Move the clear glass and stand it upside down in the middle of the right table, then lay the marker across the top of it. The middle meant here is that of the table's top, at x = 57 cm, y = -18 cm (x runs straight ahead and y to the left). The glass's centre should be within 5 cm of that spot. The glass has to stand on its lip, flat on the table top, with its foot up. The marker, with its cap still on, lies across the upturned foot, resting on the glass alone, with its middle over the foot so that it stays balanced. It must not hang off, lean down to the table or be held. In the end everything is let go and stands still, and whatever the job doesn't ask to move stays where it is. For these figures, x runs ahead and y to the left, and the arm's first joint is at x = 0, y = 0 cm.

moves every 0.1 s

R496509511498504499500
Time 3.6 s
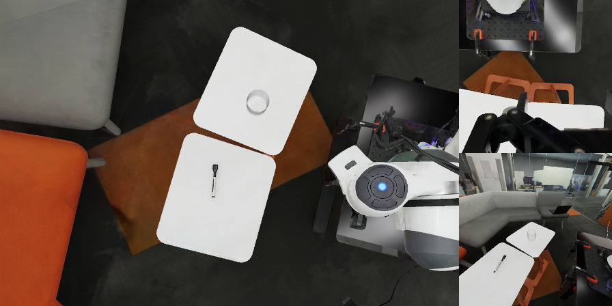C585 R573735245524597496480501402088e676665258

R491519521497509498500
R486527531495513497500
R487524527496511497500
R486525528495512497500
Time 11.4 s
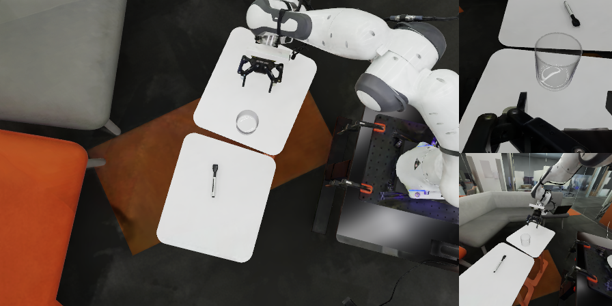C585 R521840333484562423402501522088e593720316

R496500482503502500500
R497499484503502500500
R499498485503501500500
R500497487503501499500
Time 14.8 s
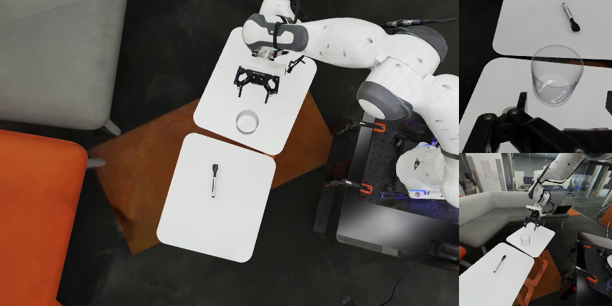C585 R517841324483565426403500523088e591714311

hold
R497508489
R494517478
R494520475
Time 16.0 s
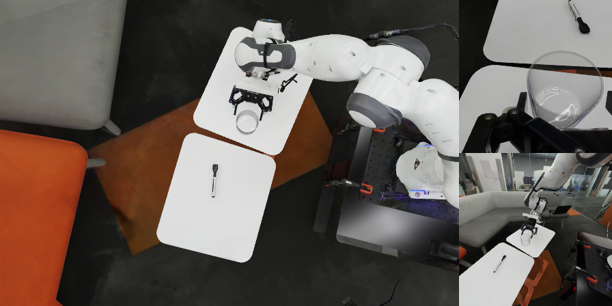C585 R514852310484563424402501522088e586721308

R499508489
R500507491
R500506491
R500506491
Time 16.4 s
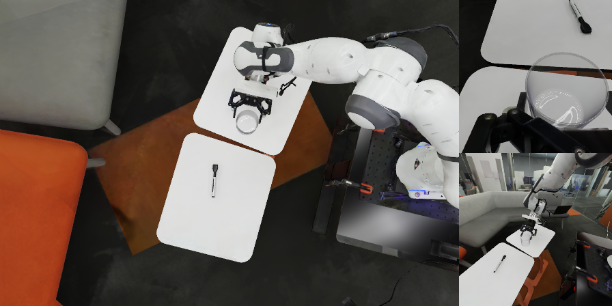C585 R513854308484563424402501522088e586722307

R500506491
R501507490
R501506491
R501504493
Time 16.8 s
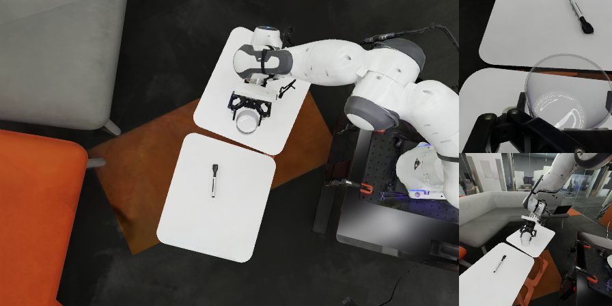C585 R513856306484563424402501522088e585723307

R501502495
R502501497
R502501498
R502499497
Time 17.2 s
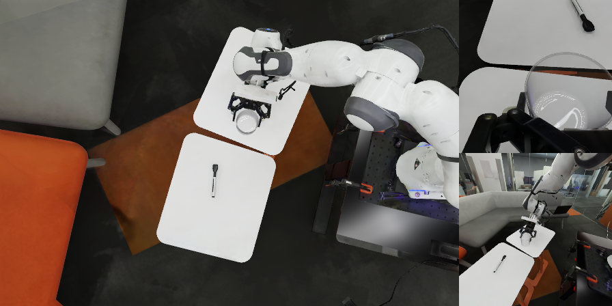C585 R513857306484564425403501522088e585723307

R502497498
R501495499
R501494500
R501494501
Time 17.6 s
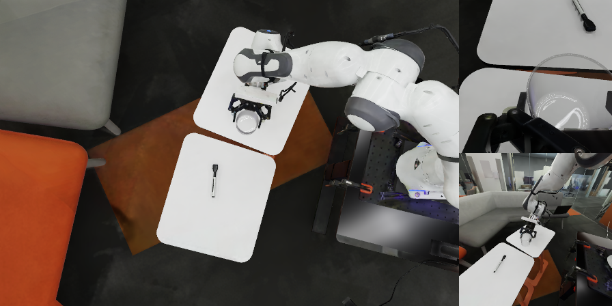C585 R513858305483565426403501523088e585722307

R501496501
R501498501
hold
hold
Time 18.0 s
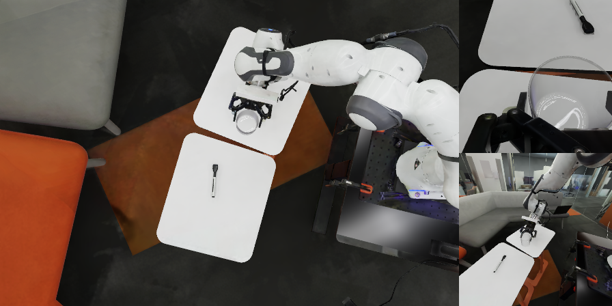C585 R513856305483564425403500523088e586721307

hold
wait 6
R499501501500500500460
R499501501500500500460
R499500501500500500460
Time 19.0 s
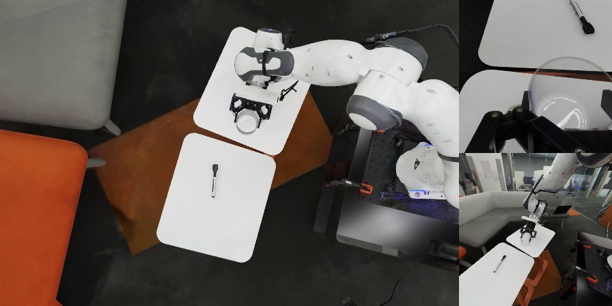C585 R513856305483564425403500523080e586721307

R499500501500500500460
R500493501507500499460
R500486502514500497460
R502483504521500495490
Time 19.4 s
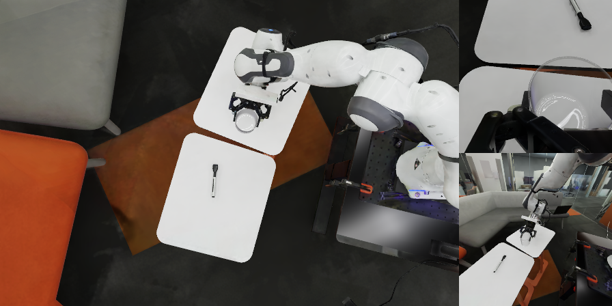C585 R512856307482569430403498524080e585718305

R506480504525499492490
R510478505527499490490
R513478508528500490490
R515481512529500490490
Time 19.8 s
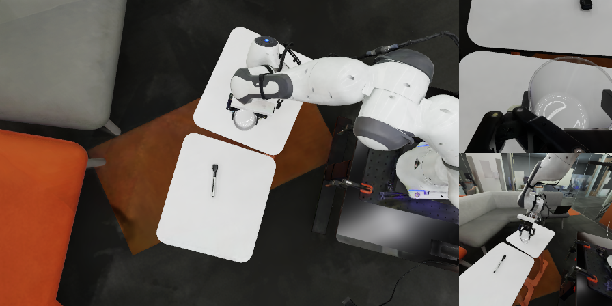C585 R511853309486586451403497522080e584708294

R517484515528501490490
R518487518528501490490
R517489519528501491490
R516491521528502491490
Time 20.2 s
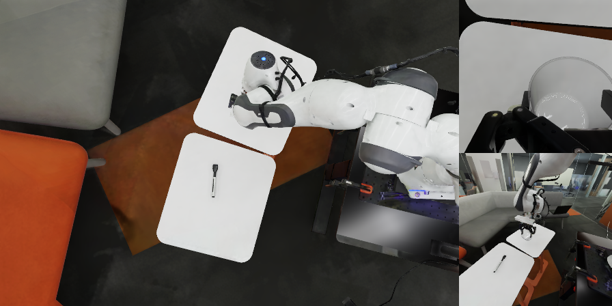C585 R514852315494597477402499522080e583703281

R514493521528502492490
R512495522528502492490
R511497523528501492490
R509501524529501493490
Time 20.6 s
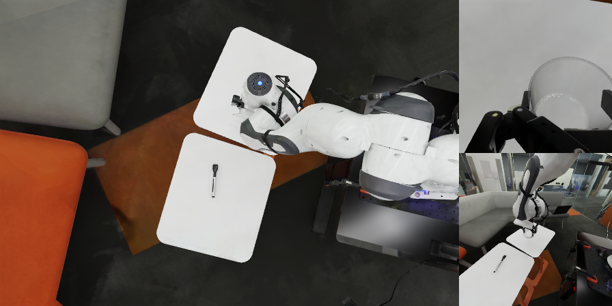C585 R518851320501600503403500522080e581703267

R507506525530501493490
R505510525530501493490
R503512525531500493490
R500513525532500494490
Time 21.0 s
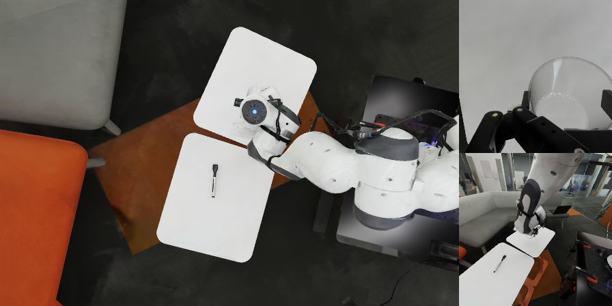C585 R522854325509595529403502523080e578712251

R497513524531500494490
R493509520524499496490
R489508517519499498490
R487505515515499499490
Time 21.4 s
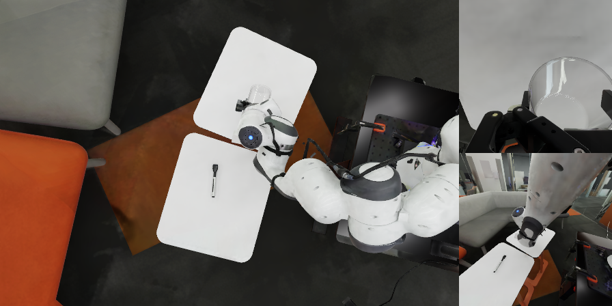C585 R524859328513586548403502524080e577725237

R487503514512499499490
R488502512511499499490
R488502509510500499490
R489503508510500499490
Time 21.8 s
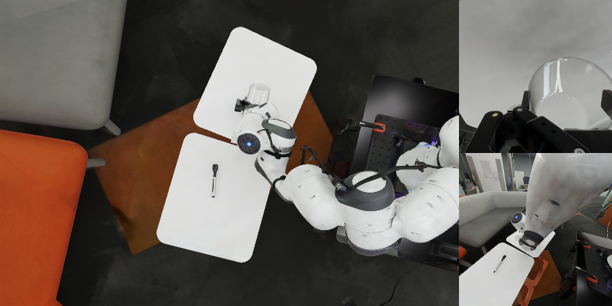C585 R524862330514582555403501523080e577732234

R490502506509500498490
R491501504507500498490
R492499503505500499490
R492498503504501499490
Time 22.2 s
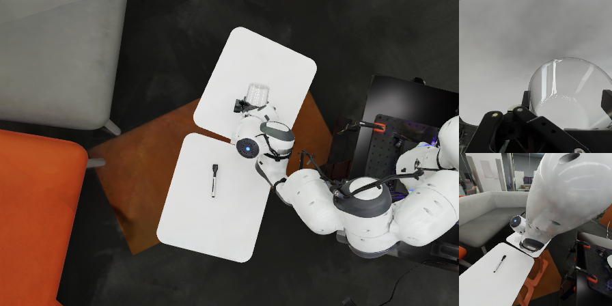C585 R523862331514580559403500522080e578736231

R493498502503501499490
R493498502503501499490
R493498502
R495498501
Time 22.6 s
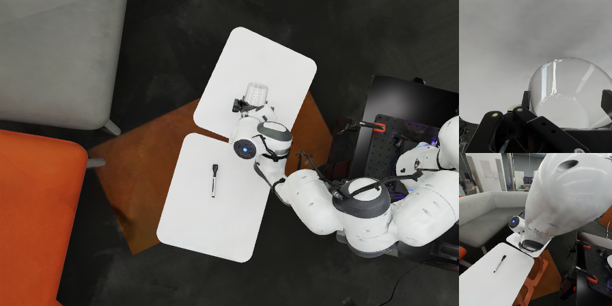C585 R522862332515578560403500523080e578737231

R497498500
hold
hold
hold
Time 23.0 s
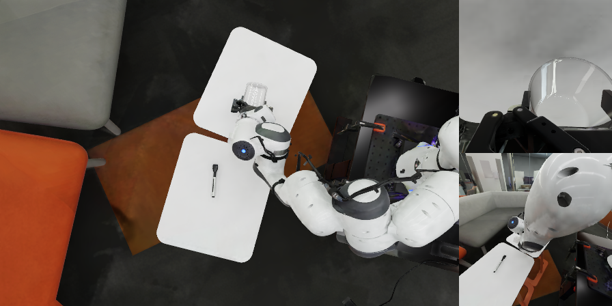C585 R521862332515578561403500523080e578738231

hold
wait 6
R501499499499500500514
R501499499499500500508
R501495497492500502508
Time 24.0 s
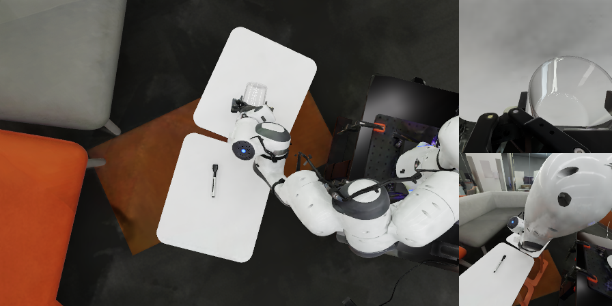C585 R521862332515578561403500523088e578737232

R500492494485500503500
R500492494478500505500
R498493493471499507500
R497493495468499509500
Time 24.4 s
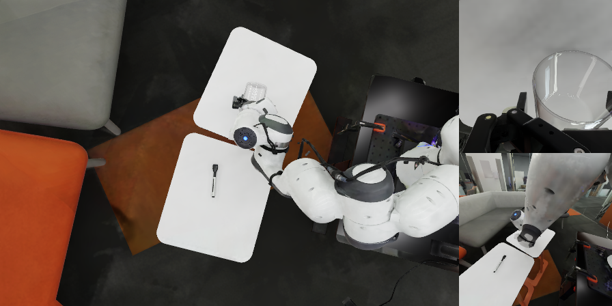C585 R522861332515584552403502524089e576730238

R497492496467500510500
R496491496467500511500
R495491495468499511500
R495493495469499511500
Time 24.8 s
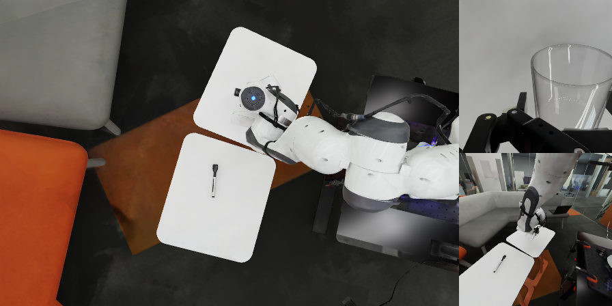C585 R522860334509596525403503524089e575715262

R496495495470499511500
R496497495470499510500
R494499496471499510500
R492501497471500510500
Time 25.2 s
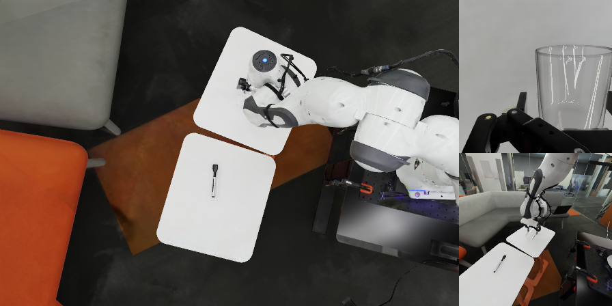C585 R524858335502600497403503523089e581708284

R492503498471500510500
R491505498471500510500
R490507499471500510500
R488511499472501511500
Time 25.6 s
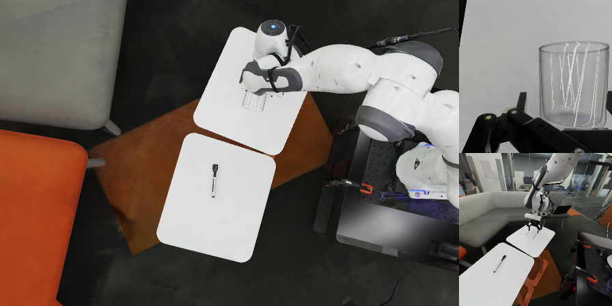C585 R525857336497595469403504522089e587708299

R486516498472501511500
R485520496475501510500
R484522494477501509500
R483522493480502509500
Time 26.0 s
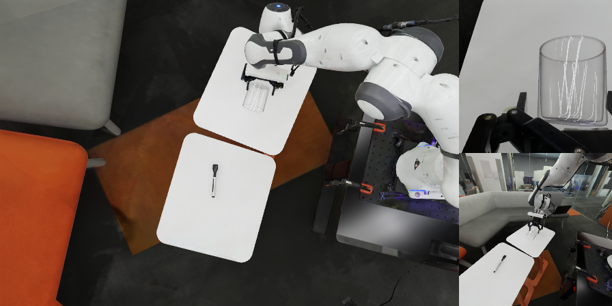C585 R526858335491583445402504521089e591717312

R482519493486502508500
R483515495491502506500
R484511496495502505500
R485508496497502505500
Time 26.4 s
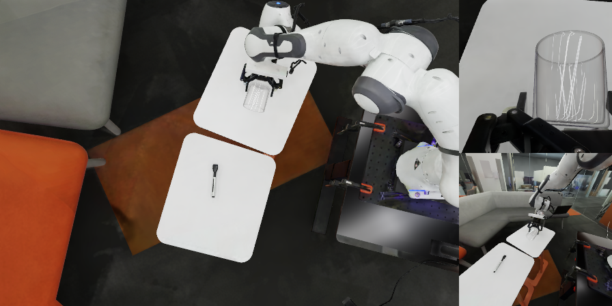C585 R525861335490579439402503521089e591723316

R486506496497502504500
R488506496497502504500
R491507498498502503500
R495507499498501502500
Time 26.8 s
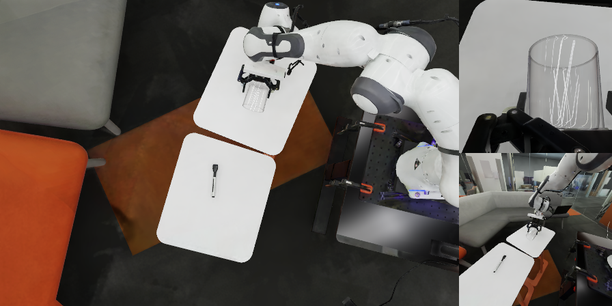C585 R522861334487577438403501522089e591724316

R497504500
R499501501
hold
R500498500
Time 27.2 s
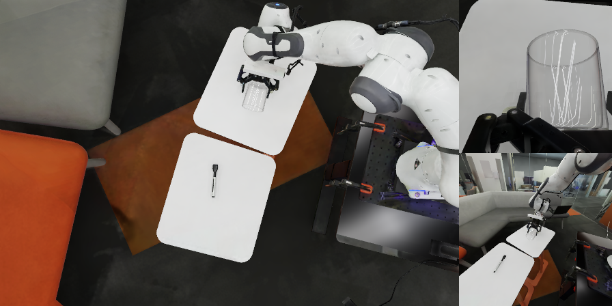C585 R521863334486576437403500523089e591726317

R500498499
R501498499
R501499499
R501499499
R501499499
R501499499
R502499499
R501498499501500500460
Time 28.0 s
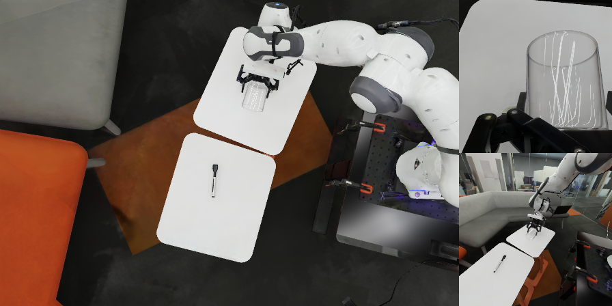C585 R521863334486576437403500523089e591726317

R501498499501500500460
R502498500501500500460
R502497500501500500460
R502490501507500498460
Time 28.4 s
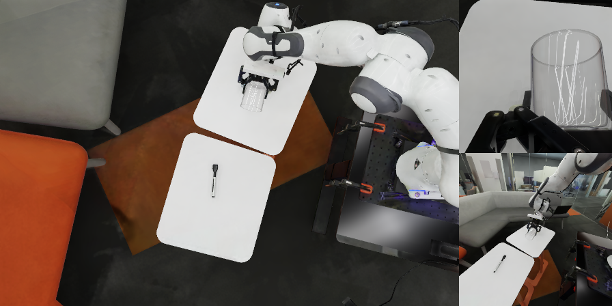C585 R521863334486576437403500523079e591726317

R502482502513500497460
R503477503520500495490
R505474503525500493490
R509475503527500491490
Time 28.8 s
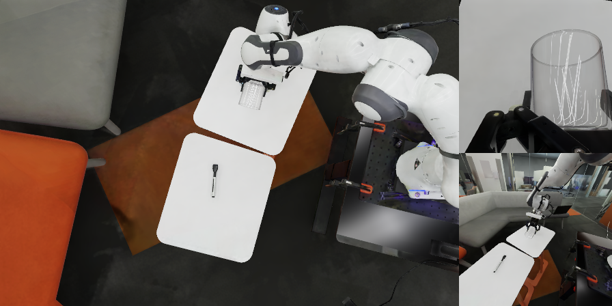C585 R519859336487586451403498523079e589717310

R512477504528501490490
R514480506528501490490
R514482508528501491490
R513484510528501492490
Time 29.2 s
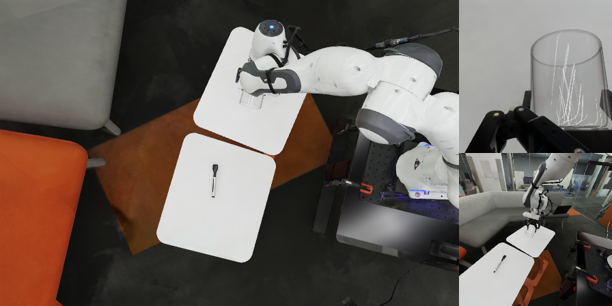C585 R520854337493596472402499522079e586708298

R512485510528501492490
R510486511528501492490
R508487511528501493490
R506489511528501494490
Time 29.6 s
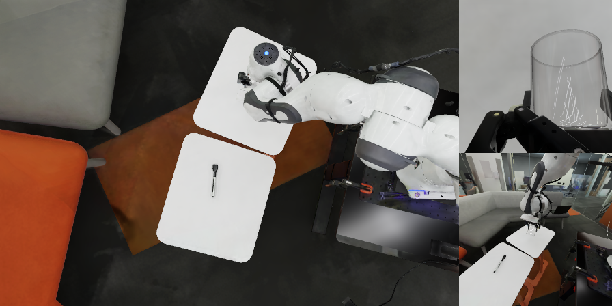C585 R523851339501600502403501523079e582704282

R505490511528501494490
R503493512529500494490
R501497514530500494490
R499501515530499494490
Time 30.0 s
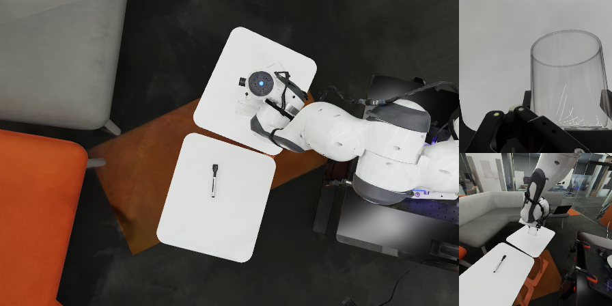C585 R526849340509596526403502524079e579707264

R497504516531499494490
R495506517531498495490
R493506517532497495490
R491507517532497495490
